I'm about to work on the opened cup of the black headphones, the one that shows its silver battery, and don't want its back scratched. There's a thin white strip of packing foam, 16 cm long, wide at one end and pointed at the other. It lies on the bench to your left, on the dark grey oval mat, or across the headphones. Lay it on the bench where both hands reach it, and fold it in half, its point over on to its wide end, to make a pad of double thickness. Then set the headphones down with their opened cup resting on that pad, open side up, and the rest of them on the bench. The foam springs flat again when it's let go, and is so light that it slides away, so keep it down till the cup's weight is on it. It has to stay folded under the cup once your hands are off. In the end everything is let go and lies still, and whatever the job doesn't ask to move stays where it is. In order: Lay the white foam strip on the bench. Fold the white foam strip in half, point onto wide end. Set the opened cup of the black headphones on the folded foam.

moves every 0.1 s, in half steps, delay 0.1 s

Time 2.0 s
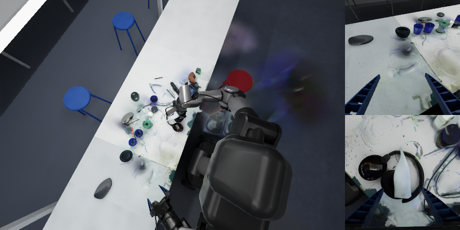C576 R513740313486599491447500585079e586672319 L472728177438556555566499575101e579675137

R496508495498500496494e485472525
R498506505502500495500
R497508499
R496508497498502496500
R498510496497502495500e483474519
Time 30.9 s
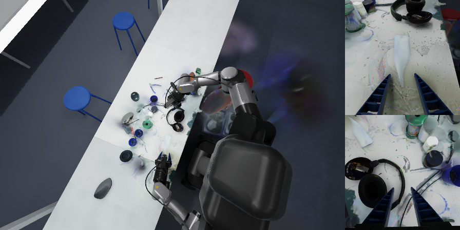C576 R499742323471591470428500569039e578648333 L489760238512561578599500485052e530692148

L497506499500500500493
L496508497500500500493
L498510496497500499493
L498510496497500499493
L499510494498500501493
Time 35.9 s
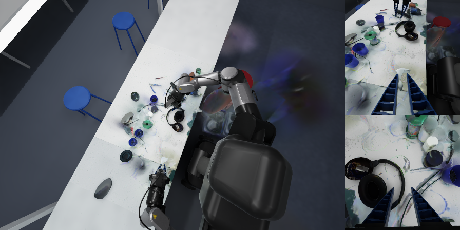C576 R499742323471591470428500569039e578648333 L487721220512561578599499485018e528680126

hold
L501510506
R500502500 L502520513
R500504500 L502524519501500502500
R499504498 L501522521e492502506
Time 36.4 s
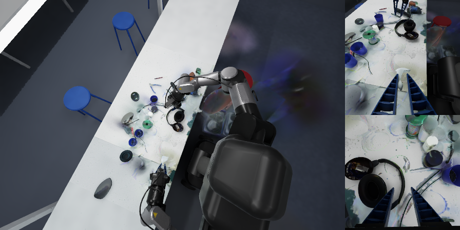C576 R500742323471591470428500569039e578648333 L487724221512562578599500484018e528681127

R498504496 L502518517e488500503
R498504496498500501500 L501520515
R499504498 L500522518
R498504496 L502520523
R496504497 L502520523
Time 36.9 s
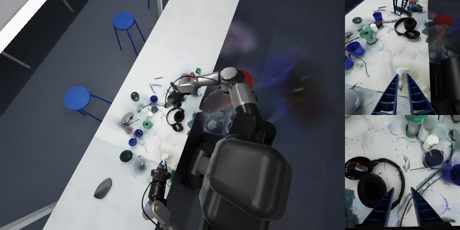C576 R500743323471591469428500569039e578649333 L488730225512562578599500484018e528682129

R497504499 L502512517
R499504498 L500512518
R499504498 L499518521
R499504498 L502520523
R499506498 L502520523
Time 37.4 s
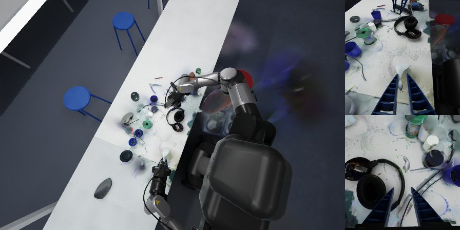C576 R499743323470590469428500569039e577649333 L488734229512562578599500484018e527684132

R499506498 L501514520
R499504498 L501514520
R500504500 L501518521
R500506500 L503520525
R499506498 L503518525
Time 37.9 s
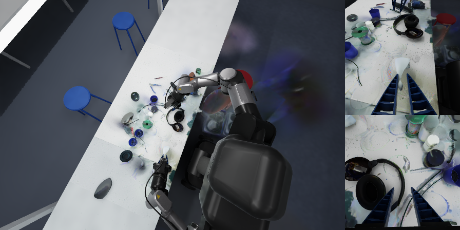C576 R499744323470590469428500569039e577650333 L489739234512562578599500485018e527687136

R499504498 L501512520
R500504500 L501514520
R500504500 L501518521
R499504498 L503520525
R499506498499502498500 L503520525
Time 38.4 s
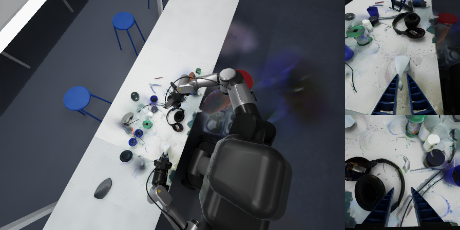C576 R499745323470590469428500569039e577650332 L490743239512562578599500485018e527689140

R500504500 L502512519
R498502501 L502514517
R497502499 L501518520
R497502499 L502520523
R497504499 L502520523
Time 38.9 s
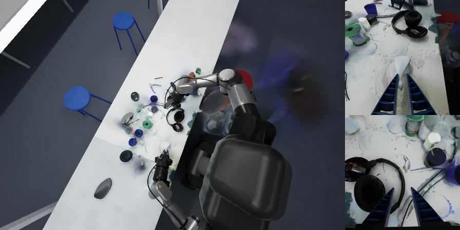C576 R499746323471591469429501570039e576651332 L491748243512562578599500485018e527690144

L502516519
L502514519
R498502501 L501514521
L501512521
R499502498 L501510520
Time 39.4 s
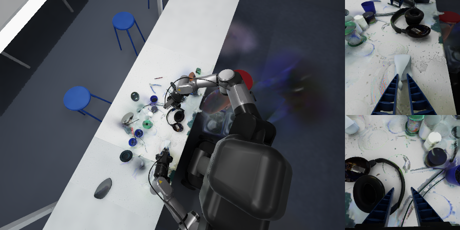C576 R499746323471591469429501570039e576651332 L491752247512561578599500485018e527692148

R499502498 L502510519
R499502498 L502510517
L502508513
R500502500 L500504513
L501504515e487498504
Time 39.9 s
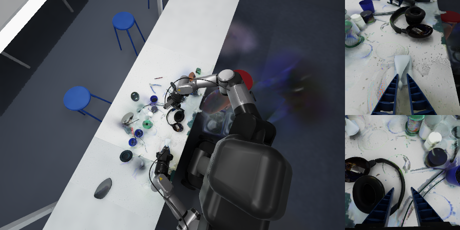C576 R499747323471591469429501570039e576651332 L492754250512561578599500485018e526692151

R500502500 L501504515e484498503
L503504510
R500502500 L501504511
L501504511
R500502500 L501502511
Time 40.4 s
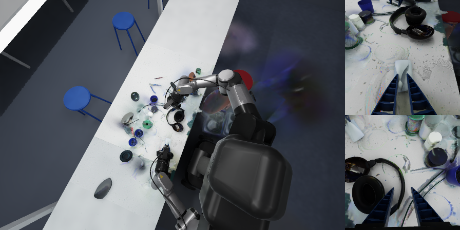C576 R499747323471591469429501570039e576652332 L492755253512561578599500485018e524692152

L501502511
L499502512
R500502500 L502502513e486498502
L502502513e486496502
L502504508
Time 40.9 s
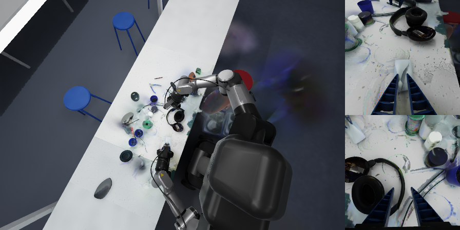C576 R498747323471591469429501570039e575652331 L492756255512561578599500485018e523692153

R500502500 L500504509
L501504511
L500502509
L499500507
L500498504
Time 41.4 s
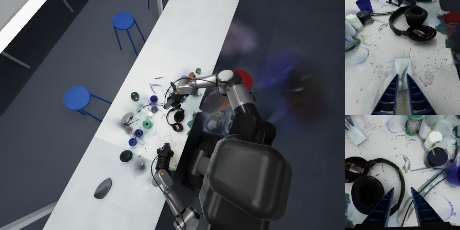C576 R498747323471591469429501570039e575652331 L493757256512561578599500485018e523692154

L500500504
L500500504
L500500504
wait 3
L500502500
L500504500
L500506500
L501506502
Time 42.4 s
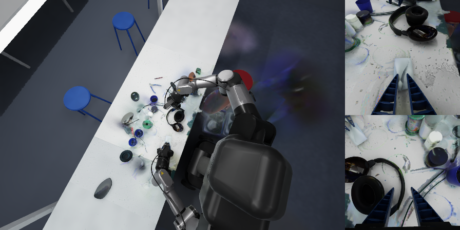C576 R498748323471591469429501570039e575652331 L493757257512561578599501485018e522692154

L501506502
L500506500e488496497
L500506500e487496495
L500508496
L499506498
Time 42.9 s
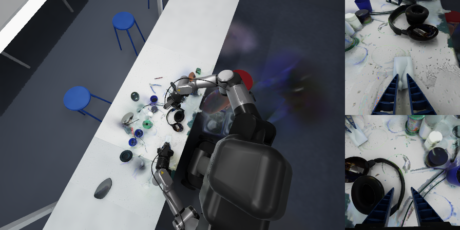C576 R498748323471591469429501570039e575652331 L493759257512561578599501485018e521692154

L498508496
L500500500
L500500500
hold
hold
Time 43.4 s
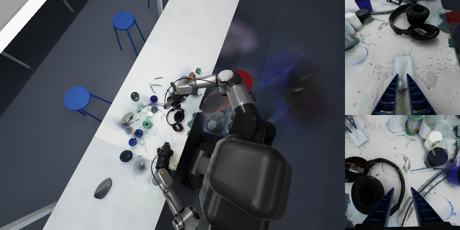C576 R498748323471591469429501570039e575652331 L492759258512561578599501485018e521692154

hold
hold
hold
R499510498
R497518499
R499520498500498500500
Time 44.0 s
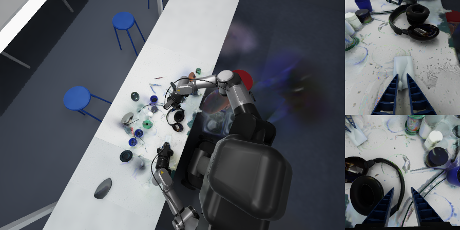C576 R498749323471591469428501570039e575653331 L492759258512561578599501485018e521692154

R499516498
R499514498
R499514498
R499514498
R499512498
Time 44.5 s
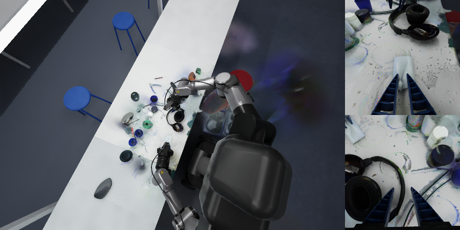C576 R498753322471590469428500569039e573655330 L492759258512561578599501485018e521692154

R500510500
R500510500
R500506500
R499506498
R498508501
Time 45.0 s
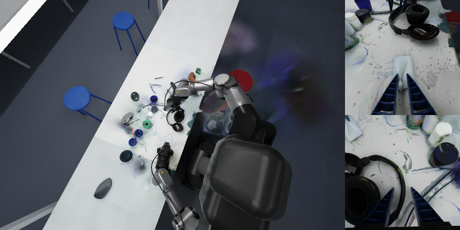C576 R498755322471591469428500569039e573657329 L492759257512561578599500485018e521692154

R499510498
R499508498
R499510498
R500510500
R500510500
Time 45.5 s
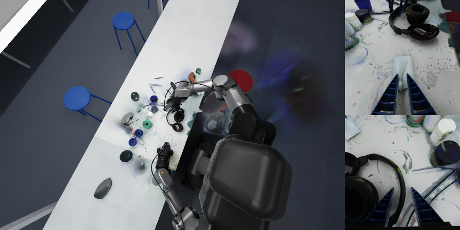C576 R498758322471591469428500569039e572659328 L492759257512561578599500485018e521692154

R500508500
R499504498500500500461
R499500498500500500461
R498500501500500500476
R498500501500500500487
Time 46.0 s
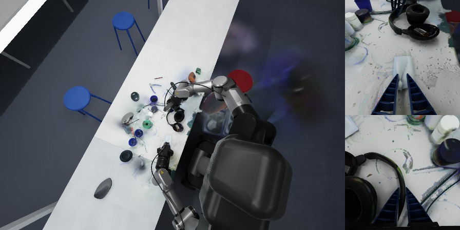C576 R498759322471591469428500569013e571659327 L492759257512561578599500485018e521692154

R498498501500500500487
R498498501501500502487
hold
hold
hold
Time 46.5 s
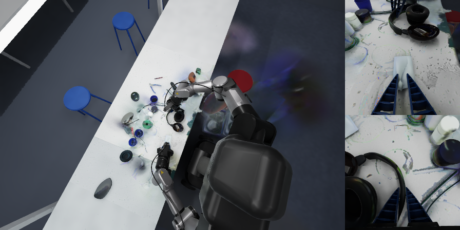C576 R497759322471591469428500569013e572659327 L492759257512561578599500485018e521692154

hold
R500474500
R500450500
R498438501
R496436502
R496462502
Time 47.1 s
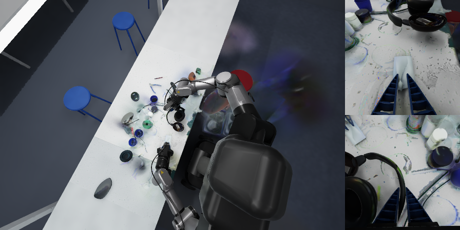C576 R498750322471591469428500570013e574654330 L492759257512561578599500485018e521692154

R498488501
hold
hold
hold
R498502492e496504497
R492506470497498499490e497518493
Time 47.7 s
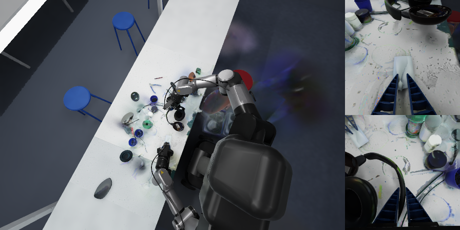C576 R498747322470591470428500569013e575653331 L492759257512561578599500485018e521692154

R485510441493494499490e494536483
R478510417491494500490e494550474
R474510410490498503490e500562467
R473506411491502504490e506570457
R474504424493510503490e511574448
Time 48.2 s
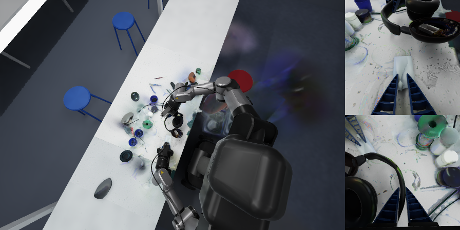C576 R493749306471589465426503567013e575663325 L492759257512561578599500485018e521692154

R474500441493518503490e514572442
R481500465495526503490e519570438
R489502487496532502490e523564433
R500504504497536499490e523556433
R513508518496538495490e521546439
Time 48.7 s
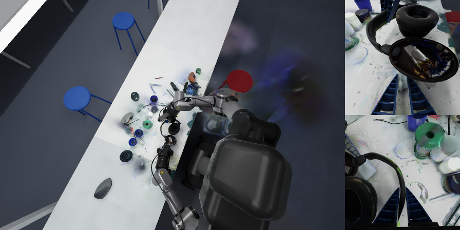C576 R489750298463588470442504582013e578680311 L492759257512561578599500485018e521692154

R519510522497536495490e521536448
R519510522497528495490e516524459
R514506511499516498490e510514475
R504502505500508500490e506506488
hold
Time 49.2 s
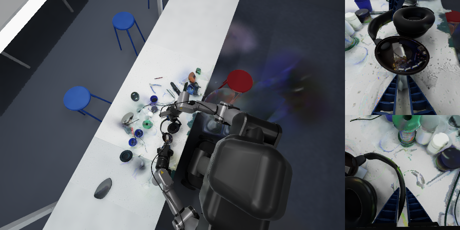C576 R493752303461590479464506593013e582687300 L492759257512561578599500485018e521692154

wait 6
R500502500
R499506498
R499510498
R501510497e504490518
R501510497e506488522
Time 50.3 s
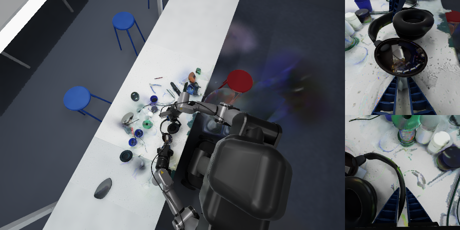C576 R493753303460589479465506593013e582687300 L492759257512561578599500485018e521692154

R504510503
R502510499
R500510500
R501510497
R500510496e501494511
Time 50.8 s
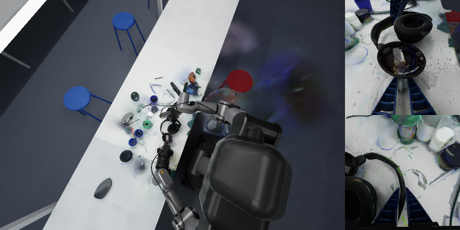C576 R493755303461589479465506593013e583686302 L492759257512561578599500485018e521692154

R501510497e501494511
R503510501
R500508500
R500506500
R499506498
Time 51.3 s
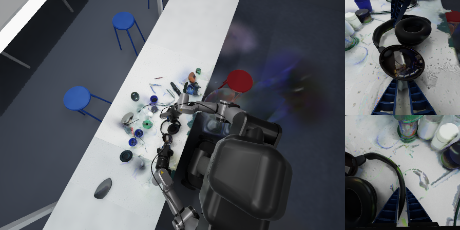C576 R493758302461589479465506593013e583686303 L492759257512561578599500485018e521692154

R499506498
R499506498
R499506498
R499506498
R500506500
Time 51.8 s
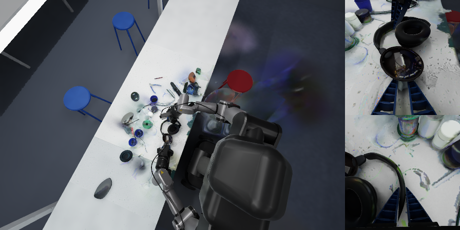C576 R493759302461589479465506593013e583686302 L492759257512561578599500485018e521692154

R500506500
R500500500
hold
hold
hold
R500500500500500500523
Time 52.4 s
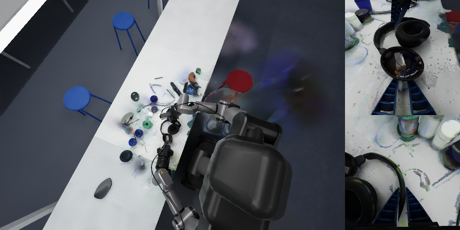C576 R493759302460589479464506593013e583686302 L492759257512561578599500485018e521692154

R500500500500500500523
R500500500500500500518
hold
hold
hold
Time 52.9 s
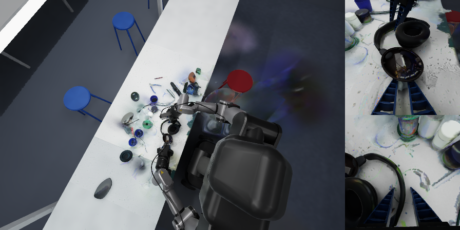C576 R493759302460589479464506593035e583686302 L492759257512561578599500485018e521692154

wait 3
R504490503 L500500500501500502514
R510480506 L500498500501500502512
R513476509 L502498499502500499507
R512482507
R509482505
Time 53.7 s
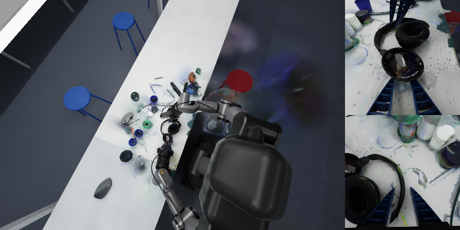C576 R494755303460589479464506593035e585685304 L493759258512561578599501484029e521692154

R511478504
R512474506e516484523
R510478506e515482526
R509472505 L496488487e492492479
R507464501 L495478471e492488466
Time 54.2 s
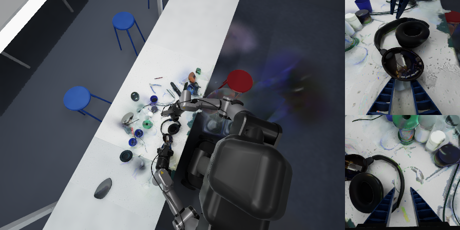C576 R496749304460589479465506593035e587682308 L492758257512561579599501485029e521692153

R504456503 L496462464
R502454504e507474532 L498450463
R499452503e506468539 L492436461
R500452504 L493428459
R501472502 L496456478
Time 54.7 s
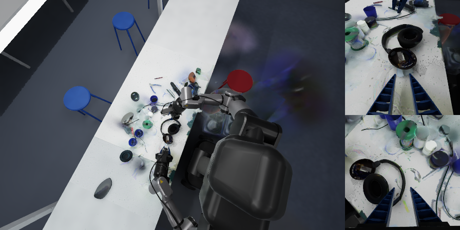C576 R497738304461589479465507593035e589677314 L491746247512561579599500485029e520688143

R499490503 L499488494
hold
hold
hold
hold
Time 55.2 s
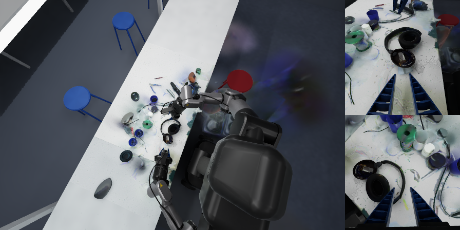C576 R497735305460589479464506593035e588676315 L490742246512561579599501485029e520686139

hold
hold
hold
hold
hold
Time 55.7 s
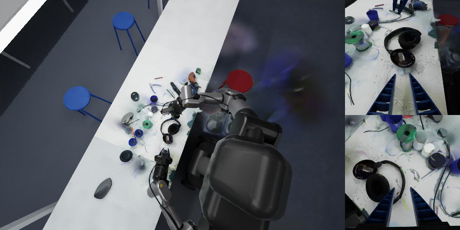C576 R497735305460589479464506593035e589676315 L490742246512561579599501484029e520686139

hold
hold
hold
hold
hold
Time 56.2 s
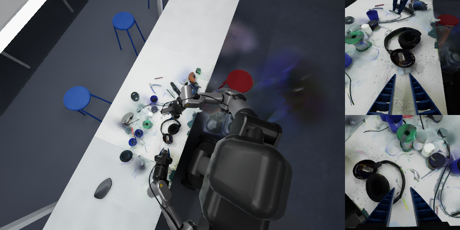C576 R497735305460589479464506593035e589676315 L490742246512561579599501484029e520686139

hold
hold
hold
hold
hold
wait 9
done
